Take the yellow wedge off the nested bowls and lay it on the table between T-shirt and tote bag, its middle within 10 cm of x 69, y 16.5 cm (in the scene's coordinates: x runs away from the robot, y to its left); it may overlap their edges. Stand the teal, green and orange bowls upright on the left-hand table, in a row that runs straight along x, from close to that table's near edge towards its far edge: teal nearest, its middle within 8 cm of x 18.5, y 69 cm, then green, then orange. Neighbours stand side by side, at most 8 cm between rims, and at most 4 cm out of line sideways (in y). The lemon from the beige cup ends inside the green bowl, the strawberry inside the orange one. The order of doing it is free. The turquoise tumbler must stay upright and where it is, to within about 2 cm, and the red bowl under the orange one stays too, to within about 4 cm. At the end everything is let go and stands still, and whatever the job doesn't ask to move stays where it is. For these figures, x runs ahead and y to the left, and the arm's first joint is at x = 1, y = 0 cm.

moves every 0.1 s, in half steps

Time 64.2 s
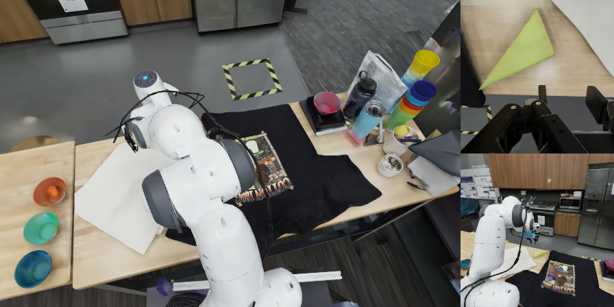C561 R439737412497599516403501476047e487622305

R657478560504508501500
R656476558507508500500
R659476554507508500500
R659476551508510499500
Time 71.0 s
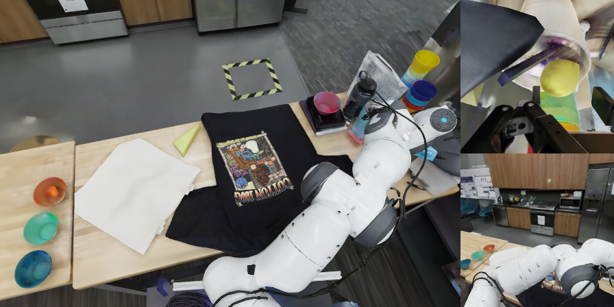C561 R675735408528584547411505544059e568656306

R524532525
R521526523
R516518519
R514512518
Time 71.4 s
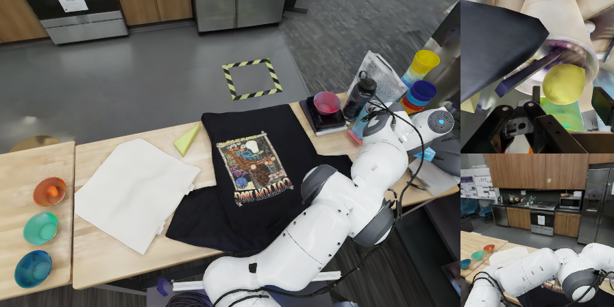C561 R677738410528584547411505544059e569661307

R512508514
R510508513
R510508513
R509508512
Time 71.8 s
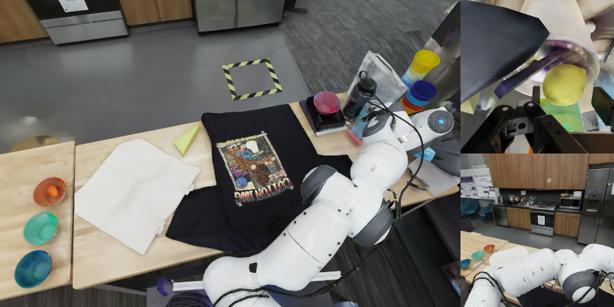C561 R677738410528584547411505544059e570661307

R510504513
R510496513
R510490510
R508486506
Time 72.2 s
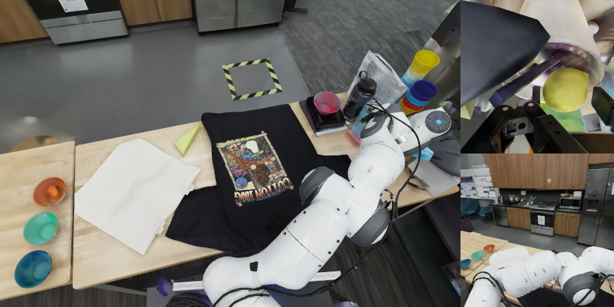C561 R678740411529584547411506545059e570665308

R505486504
R502490501
R498494499
hold
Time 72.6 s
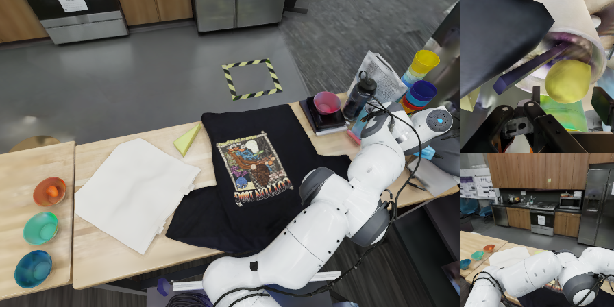C561 R678739412529583547411506545059e570666308

R498500496
R498500496
R498500496
R498500496
R498500496
R498500496
R498500496
R497500498
R497500498
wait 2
R498498499500498500460
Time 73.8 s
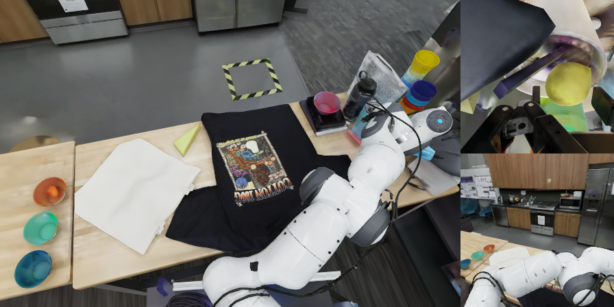C561 R678739411529583547411506545057e570666308

R497496500500498500460
R497496500500498500460
R497498500500498500460
R499500502500498500460
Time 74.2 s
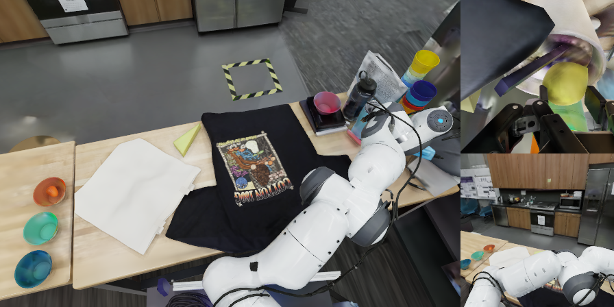C561 R678739411529583547411506545045e570665308

R499500502500498500460
R497482498
R492462494
R480432483
R467408471
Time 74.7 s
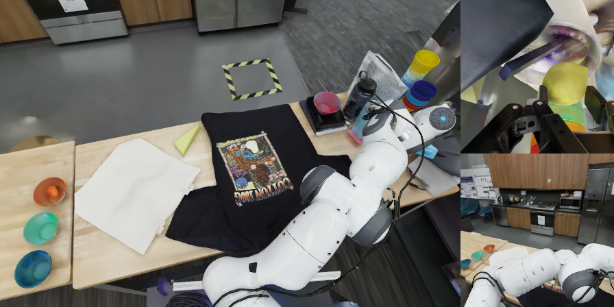C561 R678734411529583547411506545045e569660307

R460408463
R457416461
R467448468
R477476478
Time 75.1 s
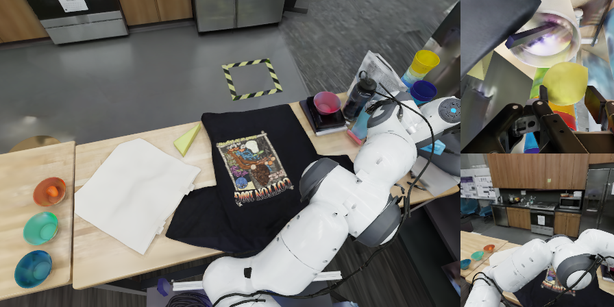C561 R673722407528584547410506544045e565647304

R490498487
R499506494
R506506499505502496490
R510500503505502496490
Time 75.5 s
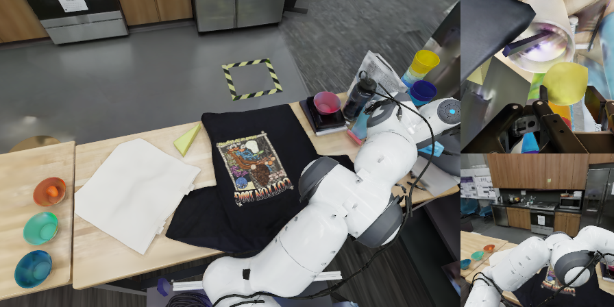C561 R671722405528584546410506544045e564643303

R508498503505502496490
R506494505
R505496504
R502496504
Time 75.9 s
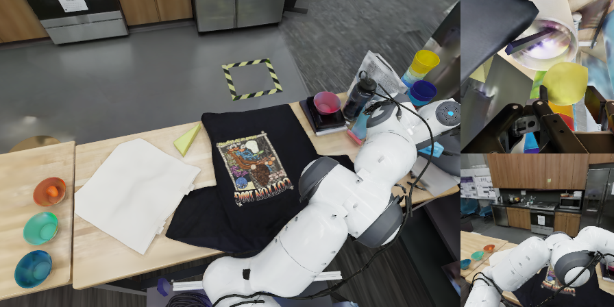C561 R672722405529583547411507544045e564643303

hold
hold
R478488496
R454476488
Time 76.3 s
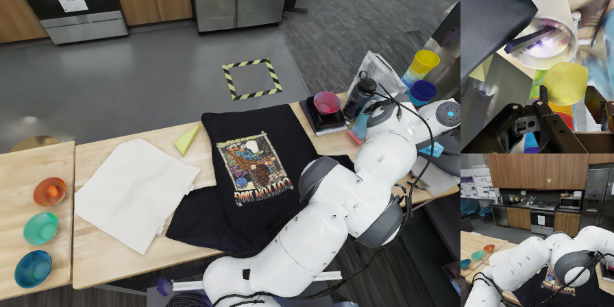C561 R671721405530583548411506545045e563642303

R406460480
R363446473496498502490
R323450480492494504490
R298458487489492504490
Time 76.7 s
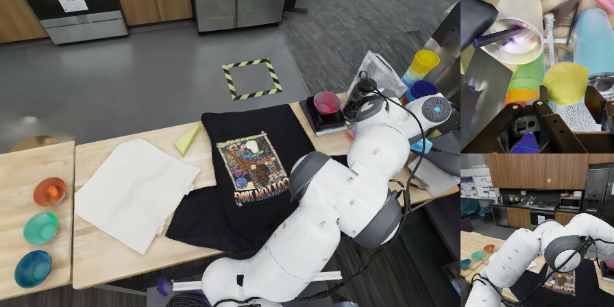C561 R659715406529583549410507542045e557632301

R294480502484492505490
R302502512481492506490
R316518520478492503490
R327526528479492502490
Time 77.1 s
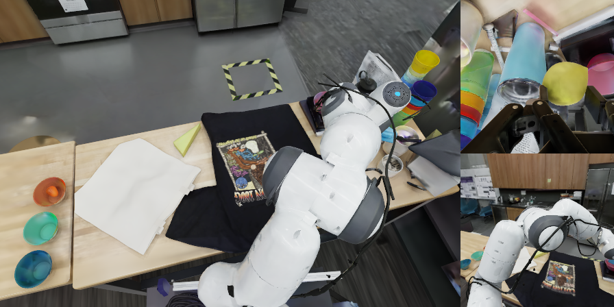C561 R623714412521587545406506533045e541620299

R333528530479490502490
R337526531479490502490
R337524528479490502490
R338520527478490503490
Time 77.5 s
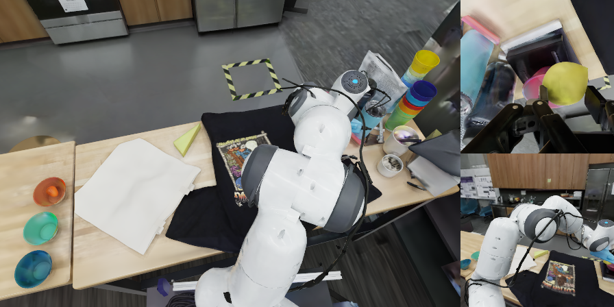C561 R595719420516591539403506524045e532617301

R337518521479488502490
R338516520477488501490
R338516514478488499490
R337516511480488500490
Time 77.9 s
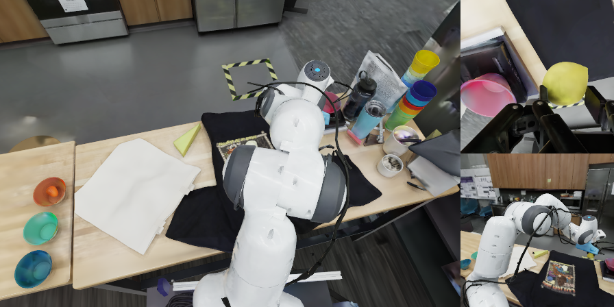C561 R567723425510594533401506513045e524617303

R338516507481488498490
R339516502481486498490
R337514498481486498490
R335514494484486498490
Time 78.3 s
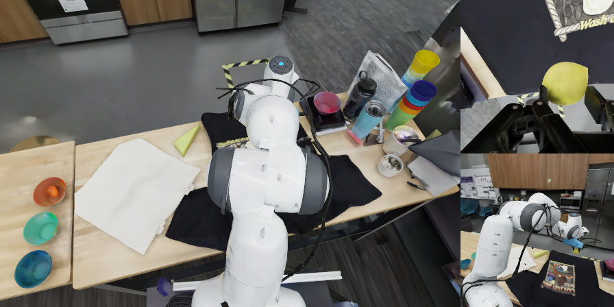C561 R539726427505596527400504502045e517616304

R336512490484486498490
R336512486485486496490
R338510477485484496490
R340510474488484496490
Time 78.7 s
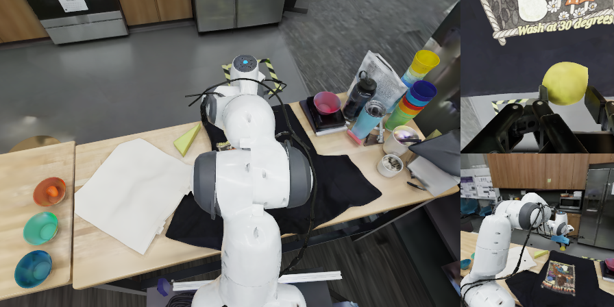C561 R510729425500598522401502489045e510617304

R342508468488484496490
R343508463489484494490
R343506456491484496490
R346506453491484496490
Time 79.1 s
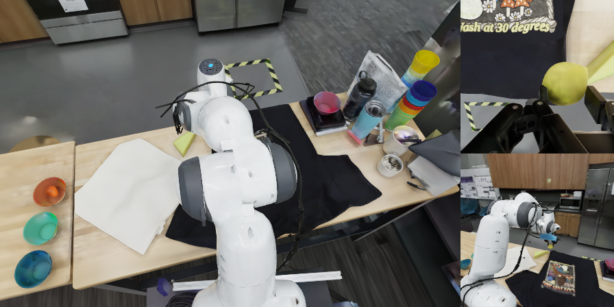C561 R482732419496598517403500477045e504617303

R348506447492484494490
R351504442492484494490
R352504437495484494490
R354504434495484494490
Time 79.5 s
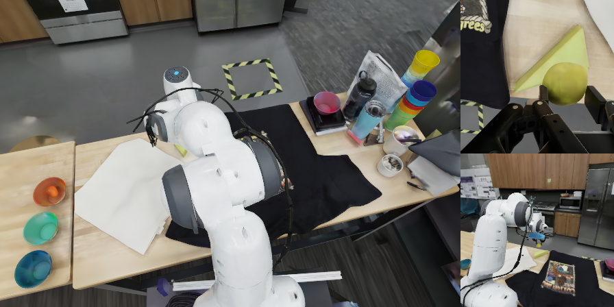C561 R458733411493599514406498466045e498617302

R358504427496484495490
R359502425498484493490
R362502420499484494490
R364500419501484496490
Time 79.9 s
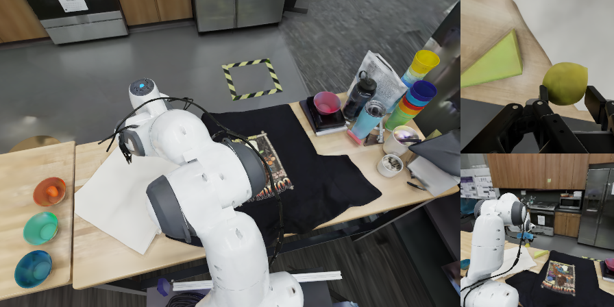C561 R429735396490599511412496453045e491617300

R366500415502484494490
R366500415504486495490
R368500412505486496490
R367500411507486498490
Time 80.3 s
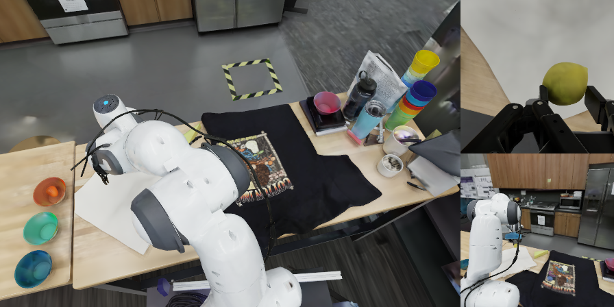C561 R409735382488599509418496443045e485617297

R370500411508484499490
R370502411508484499490
R370504406510486500490
R369506405510486500490
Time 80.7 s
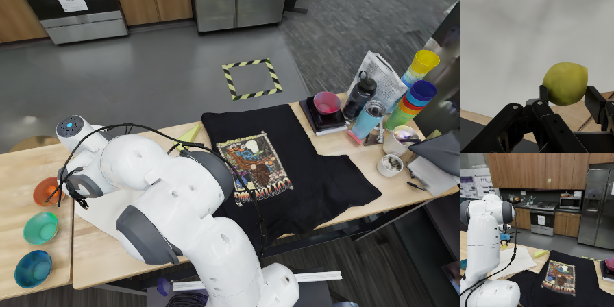C561 R385734361486599509427496432045e479617292

R367506404509486502490
R364508404509486502490
R362506407510486503490
R358506409510486503490
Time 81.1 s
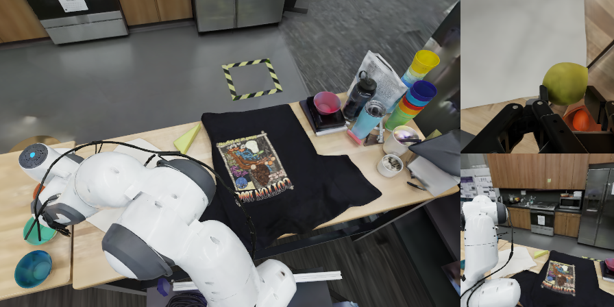C561 R367734341484598510435497424045e472618288

R354514411510488503490
R349524415510490503490
R346548428509494502490
R347568441507498500490
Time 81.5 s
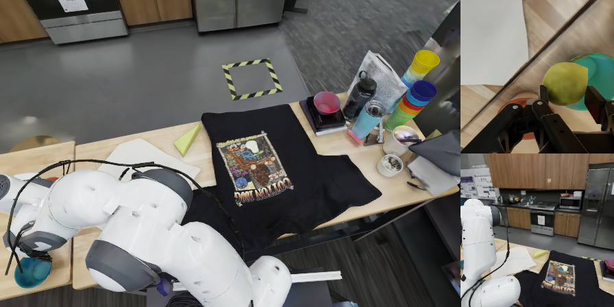C561 R346735321480597510444497417045e463623285

R368578469507502498490
R391580496507506498490
R426560522508508496490
R455540537508510496490
